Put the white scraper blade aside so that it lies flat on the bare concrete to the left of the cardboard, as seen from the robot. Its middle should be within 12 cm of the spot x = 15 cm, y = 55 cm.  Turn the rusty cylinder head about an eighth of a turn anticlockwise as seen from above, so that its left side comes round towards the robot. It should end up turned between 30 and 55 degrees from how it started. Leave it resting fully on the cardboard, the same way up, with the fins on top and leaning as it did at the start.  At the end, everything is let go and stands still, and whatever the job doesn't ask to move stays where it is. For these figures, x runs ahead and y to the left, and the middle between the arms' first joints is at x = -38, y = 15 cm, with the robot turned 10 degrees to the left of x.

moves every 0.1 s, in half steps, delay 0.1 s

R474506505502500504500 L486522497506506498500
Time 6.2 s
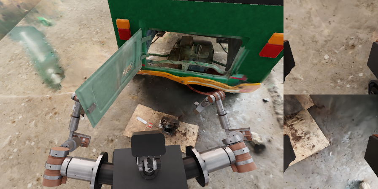C556 R610789404501597525575483564072e646762335 L379786393499600501600501509072e367763332

R444514507504498508500 L470542492512514499500
R413522511507496510500 L453566486516520497500
R391528514509496515500 L443582483520524495500
R383530512507496516500 L439586479520526497500
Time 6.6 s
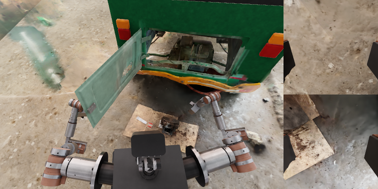C556 R594793407494595530575485564072e638766335 L371799392505599514600496492072e360768318

R385528512507496516500 L439586477520526497500
R387526514507496514500e444518493 L451586477520526495500
R383528514507496514500e444518493 L461582478518528495500
R385526514509494517500 L483576481516528495500
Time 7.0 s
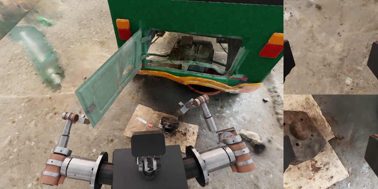C556 R571799412483592535575489566072e625771333 L362817389514595529595495469072e352771296

R383526512509494517500 L501570484516530495500
R387528510507496516500 L527558487514532495500
R383526512507496516500 L545552488510532495500
R385526512507496514494 L571542492508532492500
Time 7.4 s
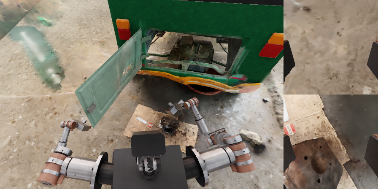C556 R550805415472587540574493567072e614773331 L365829387525590535586496450072e350771286

R385526510507496516494 L590532495506532492500
R388534506507494514492 L602524497504532492494
R392544502505492514493 L608516498502532494494
R396556497503492514491 L610514498502532494495
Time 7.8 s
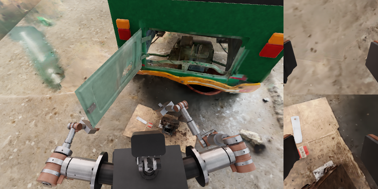C556 R527812419462581544572496569063e601775329 L385836386539587531571493430068e353773286

R404564493503490510492 L610514500504532494500
R415576484500488508491 L610514500504532494495
R425584478498488506493 L610514502502530492500
R439592473496486504491 L608514502502530494495
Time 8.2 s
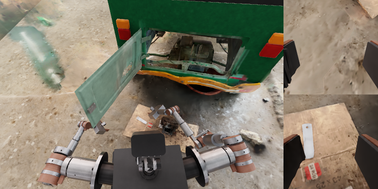C556 R509828418453578542566500575051e592774328 L409839386550584522552492415062e359775294

R448596467496484502492 L608512502504532494500
R462580470496488502500 L610512502504532492500
R473566473494490502500 L610512502504532494500
R479548479496492500500 L610512502504530494493
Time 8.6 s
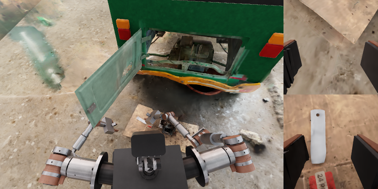C556 R500850412448579533558504582044e587772330 L436843386559580510526493404059e368776306

R485532483498494500500 L610514500502530494493
R489514489 L594510501502526496500
R490500495 L574508502502520496500
R490496495 L556504501502516496500
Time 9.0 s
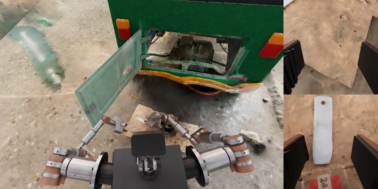C556 R499854411448579531556504583044e585771332 L457846386564577499507494400053e378775316

R492496496 L538502502502510498500
R492496496 L518502501
R492498496
R494498498
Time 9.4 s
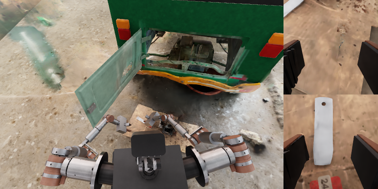C556 R498854411447579531556504583044e584770332 L462847386565576497503494400053e383774319

hold
hold
hold
R484510501500498500500
R468520502500496498500
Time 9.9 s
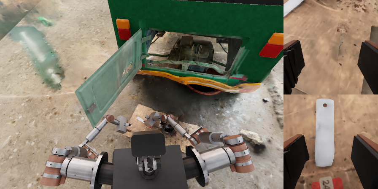C556 R497854410447579531555504583044e583770332 L462847386564576497503494400053e383774319

R472522503
R480522501498498500500
R490516501
R496508502
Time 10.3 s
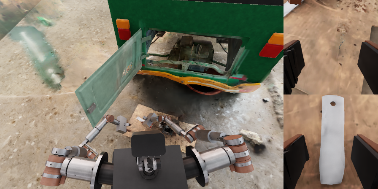C556 R492859410447580529553504585044e577766336 L462847386564576497503495400053e383774319

R500506500
hold
hold
hold
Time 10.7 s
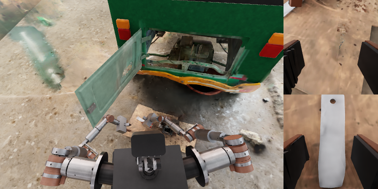C556 R492860410447580529553504585044e575765337 L462847386564576497503495400053e383774319

R500500502
R502502502
R502502502
R502504502
R502504500
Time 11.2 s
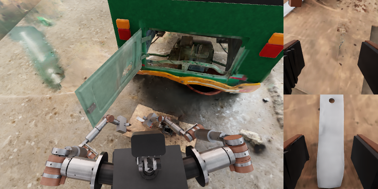C556 R493861411447580529553504585044e575765337 L462847386564576497503495400053e383774319

R502502500
R502502498
R502504498
R504504498
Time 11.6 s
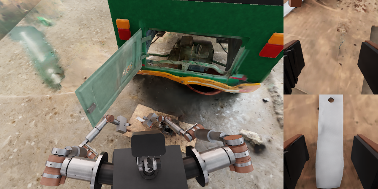C556 R493861411447579529553504585044e575764337 L462847386564576497503495400053e383774319

hold
R502502498
R502502498
R504504498
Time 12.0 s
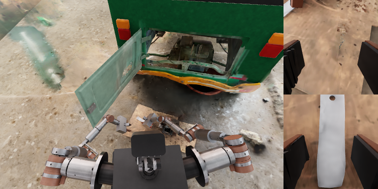C556 R493861410447579529553504585044e575765337 L462847386564576497503495400053e383774319

R502504498
R502504498
R502502498
R504502498e512500505
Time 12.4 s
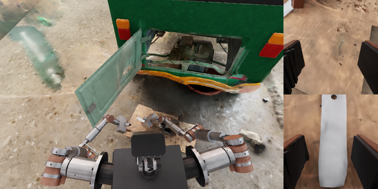C556 R493862410446579529553505585044e576765337 L462847386564576497503495400053e383774319

R504504498e510500507
R502504498
R502502498
R502502496
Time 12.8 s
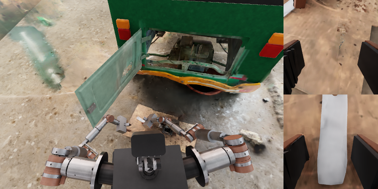C556 R493862409446579529553505585044e577765337 L462847386564576497503495400053e383774319

R502502498
R504504498
R504504498
R502504498
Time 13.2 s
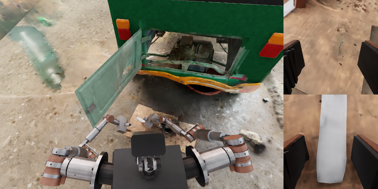C556 R494862409446579529553505585044e577766337 L462847386564576497503495400053e383774319

R502502498
R500500500
hold
R502498498
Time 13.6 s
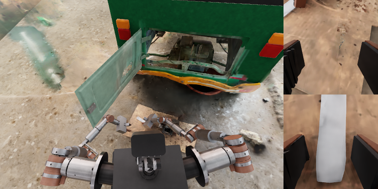C556 R494862409446579529553505584044e578766336 L462847386564576497503495400053e383774319

hold
hold
R502504500
R502504500
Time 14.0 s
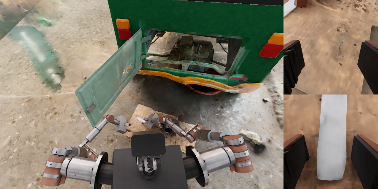C556 R494862409446579529553505585044e578766336 L462847386564576497503495400053e383774319

hold
hold
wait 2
R500502500502500498500
R500502498504500496500
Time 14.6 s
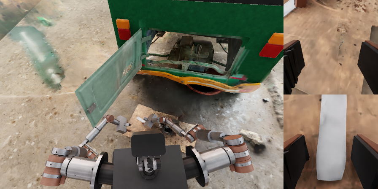C556 R494862409447579530554504584043e578766336 L462847386564576497503495400053e383774319

hold
hold
hold
hold
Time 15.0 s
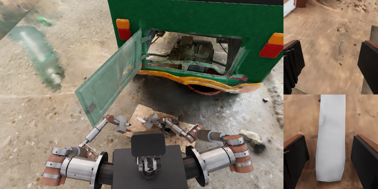C556 R494862409447579531554503584043e578766336 L462847386564576497503495400053e383774319

hold
hold
R502502500
hold
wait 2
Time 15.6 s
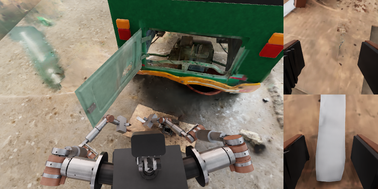C556 R494862409447579531554503584043e578766336 L462847386564576497503495400053e383774319

hold
R500502500500500500460
R500500500500500500460
R502500500502498500469
R500502500502498500469
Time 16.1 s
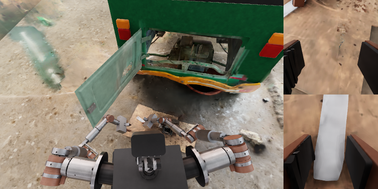C556 R494862409446579531553503585031e578766336 L462847386564576497503495400053e383774319

R500502500500500498469
hold
hold
hold
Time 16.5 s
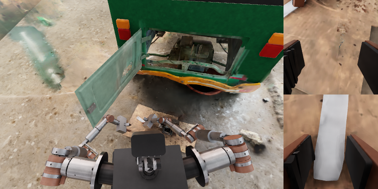C556 R494862409447579530553503584031e578766336 L462847386564576497503495400053e383774319

hold
R500490494502496500490
R501482490
R499478480500490500490
R491468474500480502490
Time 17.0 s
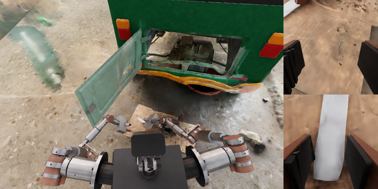C556 R494860406446579528549503587031e581768334 L462847386564576497503495400053e383774319

R486478467500474502490
R480488463500470502490
R478494461500470502490
R478498461500470502490
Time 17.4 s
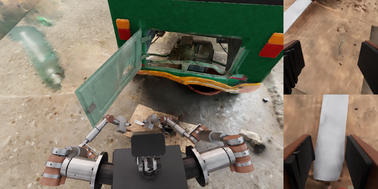C556 R490856398440578515529504596031e583768335 L462847386564576497503495400053e383774319

R478498461500468502490
R480498465500470502490
R479496471500476502490
R483496477500480502490
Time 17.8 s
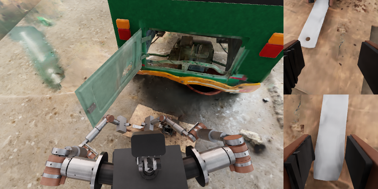C556 R487857391437578502508504600031e581766338 L462847386564576497503495400053e383774319

R489498483500486502490
R493500490500492500490
R496500496
hold
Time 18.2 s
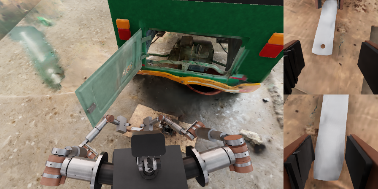C556 R485856387436577495498505600031e578764339 L462847386564576497503495400053e383774319

hold
hold
L510512505
L522526507
L528530507
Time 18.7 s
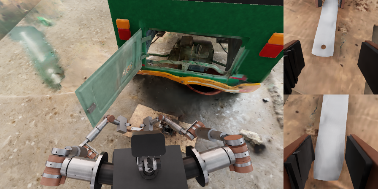C556 R485856387436577495498505600031e578764340 L464849387564577497503495400053e385774321

L528532507
L524526507
L518520505
L512512505
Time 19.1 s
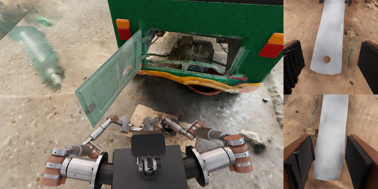C556 R485856387436577495498505600031e578764340 L468855388564577497502495400053e390773324

L508506502
L504502500
hold
hold
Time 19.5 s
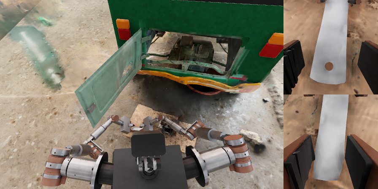C556 R485856387436577495498505600031e578764340 L469856389564577497502495400053e392772325

hold
L500502500500500500460
L500500500500500500460
L500500500500500500466
L500500500498500500466
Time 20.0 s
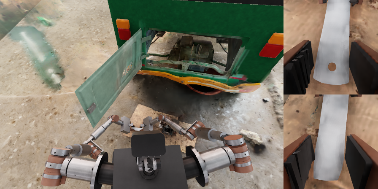C556 R485856387437577495498505600031e578764340 L469856389564577498502495400034e392772325

L500500500498500500467
hold
hold
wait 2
R500500500500500500520
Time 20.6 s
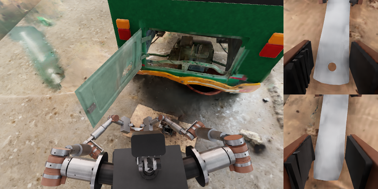C556 R485857387437577495498505600031e578764339 L469856389564577497502495400034e392772325

R500500500500500500520
R500500500502500500512
hold
hold
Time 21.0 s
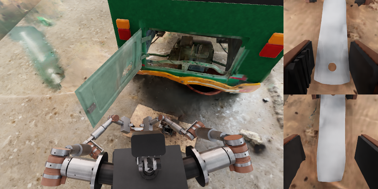C556 R485856388436577496499504600051e578764339 L469856389564577497502494400033e392772325

hold
R510478501
R522454503
R540438506506504494500 L478496509502492500490
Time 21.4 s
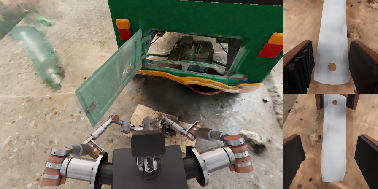C556 R485852387436576495499505600051e582766338 L469856389564577497502494400033e391772325

R553424513513510487500 L453494518502486502490
R553442513519512481521 L427492526502478502490
R547462512521514479521 L408488533502472502490
R545466512521516479505 L402488533502470502490
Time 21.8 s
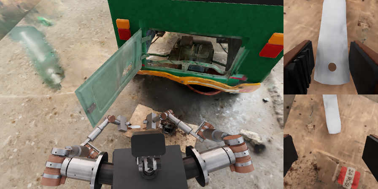C556 R495838390445583509508495600070e596770337 L459854393564577506515496401033e385774320

R543464512521516477500 L402488535502470502490
R542464510521516477500 L402488535500470502490
R539462512523516479500 L402486535502470502490
R540466508521516479500 L402488533502470504490
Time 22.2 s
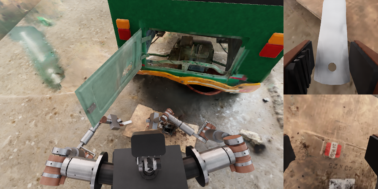C556 R507830394466589531519474595072e600771335 L435850402558578523540497408033e376776313

R540464510521516479500 L404492533500470504490
R546466502521516479500 L408512533502472502490
R554470497521516479500 L412534531502474502490
R567476485521516479500 L445548519500484502490
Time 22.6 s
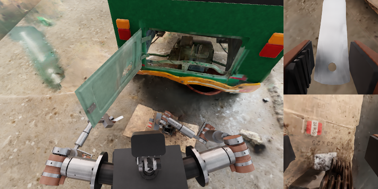C556 R519824395487587549525455586072e601772332 L415853410550579536559499420033e371776310

R575480476519516479500e516516463 L478552507500494500490
R570488470515514483500e520516463 L492538502
R562496467513510487500 L498524500
R543500474509506490500 L500512500
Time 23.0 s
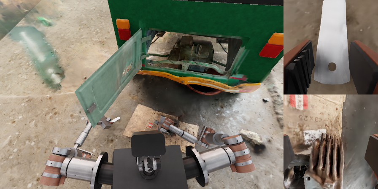C556 R534820389504580559527442577072e603775326 L411862411549579538562499421033e371775311

R529502481506504494500
R513500489
R502500494
hold
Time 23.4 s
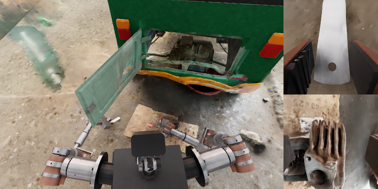C556 R538820387508578562526439575072e606776324 L411862410548579537562499421033e372775312

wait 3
L500504500
L500504502
hold
L500502500
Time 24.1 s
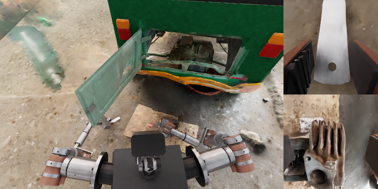C556 R538820387508578562527439574072e606776324 L411863411549579538562499421033e372775312

L500504500
L500504500
L500504500
L500506498
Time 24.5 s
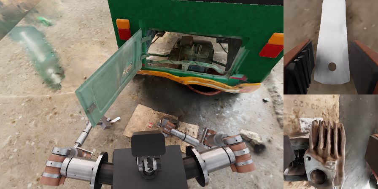C556 R538820387508578562526439574072e606776324 L411863411549579538562499421033e372775312

L500504500
L500502500
L500504500
L500506500
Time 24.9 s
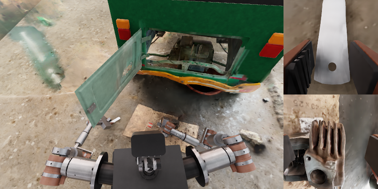C556 R538820387508578562526439574072e606776324 L411864411548579538562499421033e372775312

L500504500
L500502500
L500504500
L500504500
